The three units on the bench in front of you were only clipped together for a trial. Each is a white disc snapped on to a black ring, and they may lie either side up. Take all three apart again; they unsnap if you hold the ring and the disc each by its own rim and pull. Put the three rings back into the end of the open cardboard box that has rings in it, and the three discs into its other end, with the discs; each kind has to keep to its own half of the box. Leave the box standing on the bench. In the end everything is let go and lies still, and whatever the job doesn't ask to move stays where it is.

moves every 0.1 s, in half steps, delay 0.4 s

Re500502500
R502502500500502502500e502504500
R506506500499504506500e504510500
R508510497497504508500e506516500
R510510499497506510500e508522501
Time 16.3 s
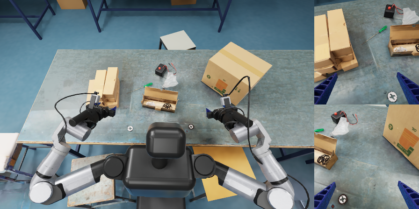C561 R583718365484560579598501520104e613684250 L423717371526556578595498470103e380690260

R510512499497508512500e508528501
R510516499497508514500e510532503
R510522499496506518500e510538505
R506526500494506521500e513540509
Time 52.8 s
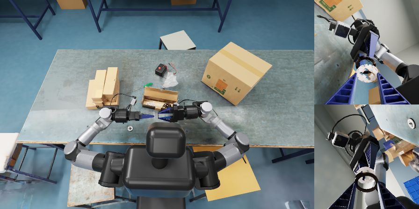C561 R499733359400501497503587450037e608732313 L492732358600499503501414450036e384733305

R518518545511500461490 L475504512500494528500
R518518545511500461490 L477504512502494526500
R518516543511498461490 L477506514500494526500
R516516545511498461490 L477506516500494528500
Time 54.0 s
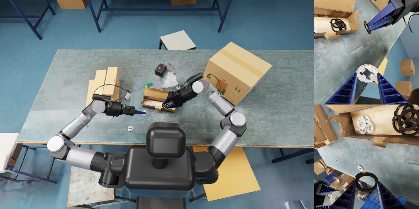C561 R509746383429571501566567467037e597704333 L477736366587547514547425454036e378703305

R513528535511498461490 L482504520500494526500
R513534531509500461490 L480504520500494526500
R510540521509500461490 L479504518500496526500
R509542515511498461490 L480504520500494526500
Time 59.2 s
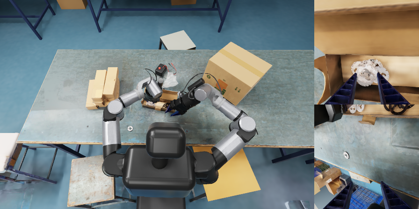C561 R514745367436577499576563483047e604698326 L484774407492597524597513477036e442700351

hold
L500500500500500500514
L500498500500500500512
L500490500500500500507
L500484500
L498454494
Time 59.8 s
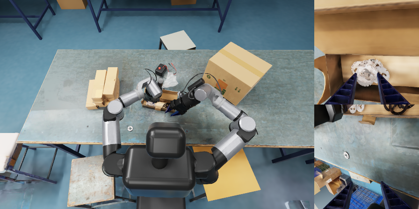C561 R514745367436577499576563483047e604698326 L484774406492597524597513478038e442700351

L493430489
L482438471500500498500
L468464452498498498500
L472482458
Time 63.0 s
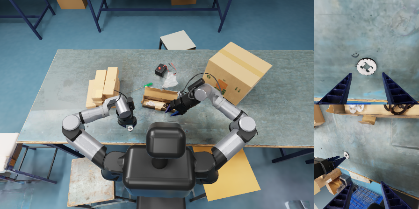C561 R514745367436577499576563483047e604698326 L447775357500600500600500503053e393694328

hold
hold
hold
L500504500
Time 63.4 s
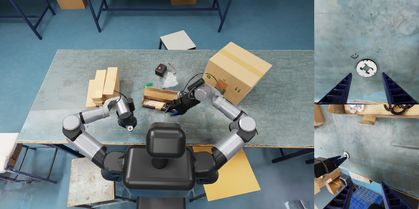C561 R514745367436577499576563483047e604698326 L448776357500600500600500503053e393694328

L498510500
L498512498
L500508498
L500508500
L500510500
L500512500
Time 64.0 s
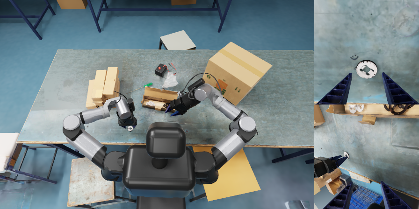C561 R514745367436577499576563483047e604698326 L447778357500600500600500503053e393695328

L500508500
L500506500
L500506500
L500506500
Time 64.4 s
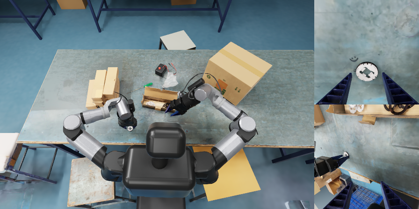C561 R514745367436577499576563483047e604698326 L447779357500600500600500503053e393695328

L500504500
L500500500
hold
L500498500
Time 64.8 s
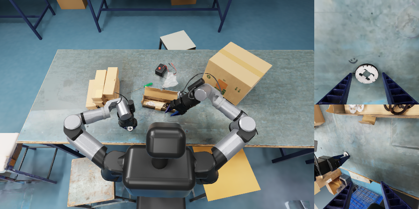C561 R514745367436577499576563483047e604698326 L447781357500600500600499503053e393696328

hold
L500496500
L500492500
L500494502
L500496502
L498498502500500500476
L498498502500500500476
L500498502500500500486
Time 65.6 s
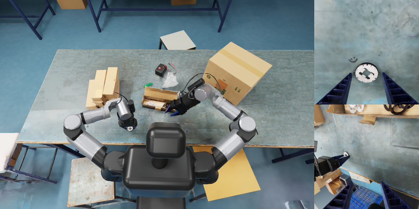C561 R514745367436577499576563483047e604698326 L448780356501600500600499503053e393696328

L500498500500500500494
L500498500500500500494
L500498500500500500494
L500498500500500500504
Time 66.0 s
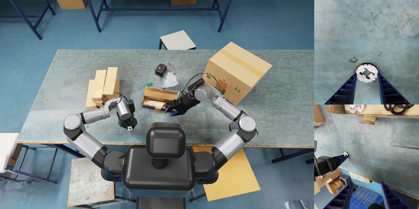C561 R514745367436577499576563483047e604698326 L448780356501600500600499503036e393696328

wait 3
R494496497500500504506 L500482500
R485490491499500506506 L502464500
R485490489495500510500 L516446505504502496500
R485490491493502515500 L529438506505502492500
R490494495495502512500 L529446506505502490500
R490492495495502514500 L539454505506506481500
R485490493494504519500 L552456504510508471500
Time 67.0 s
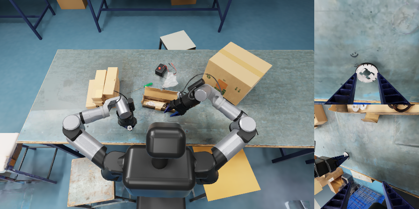C561 R513743366433574498573565482053e605698325 L448775356501600500600499503036e393694328

R492494495495502512500 L538470503508506477500e485504483
R492494495495502512500 L538472501506506475500e482508479
R487490493494502519500 L552464502509508467500
R487492493492504521500 L557458505513508463500
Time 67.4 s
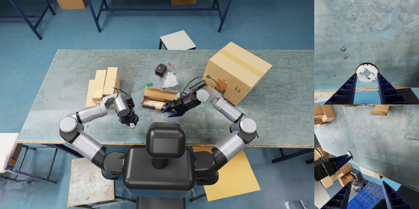C561 R510742364427568496567571478053e606701324 L454765357510600502600490500036e392690326

R487490493492504521500 L552462502511510463500
R489490493492504521500 L548464502509510463500
R489492493492502521500 L546466502511508465500
R489494493492502519500 L544468502511508465500
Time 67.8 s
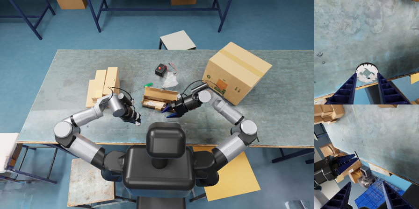C561 R508740363419558495558577474053e608704322 L464757358531595508595470493036e388690321

R488492495492504521500 L542470499509510463500
R490492495492504521500 L538474501509508463500
R489494493492504521500 L536476503509508463500
R490492495492502521500 L532478501509508463500e489526487
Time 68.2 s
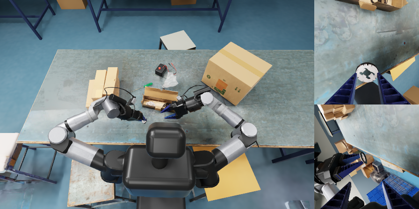C561 R505738362411545494545584468053e610709320 L475749358556582513583446483036e384689313

R492494495492502521500 L528478504509506463500
R492494497492504521500 L526480502509508463500
R492496497492504521500 L524484504509508465500
R496498496495502512500 L512494505504502480500
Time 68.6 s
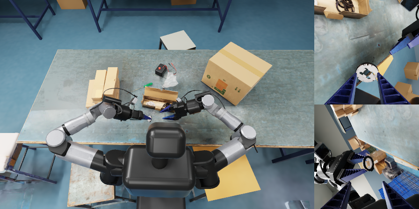C561 R503736360405529494529587461053e611716317 L485742358579559513560426470036e381692309

R498498498495502510500 L510494503502502480500
R496494500493502515500 L514488501508506473500
R496498498493502513500 L510494501504506478500
R498498498495502510500 L508494501504504480500e502566500
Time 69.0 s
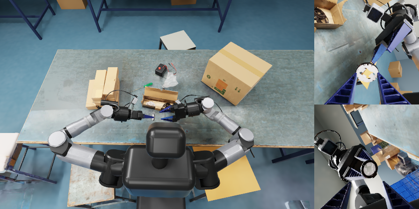C561 R501734360401516495517588456053e611722315 L490737358592538511539417461036e380698308

R496496498497502510500 L508492503506504477500e504576500
R496498498497502510500e491536491 L508494501504504478500
R498498500499500508500e491532493 L504498504503502486500
R498496500 L504498502503504484500
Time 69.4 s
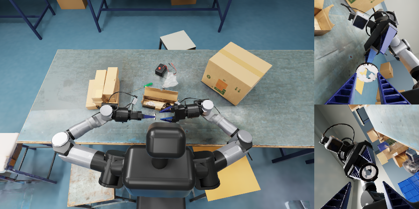C561 R501734359400507496508587452053e610727314 L493735359597521508523413455036e380708308

R498498500500500502500 L506494501504506480500
L504496504503502486500
R498498498 L502498504e508530495
Le506522496
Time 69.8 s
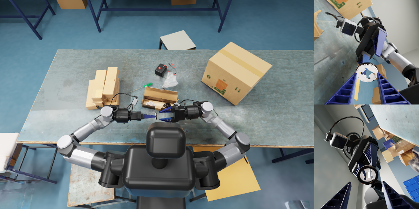C561 R500733359400501496502587450053e609732312 L495734359599509506511413452036e381719308

hold
hold
hold
hold
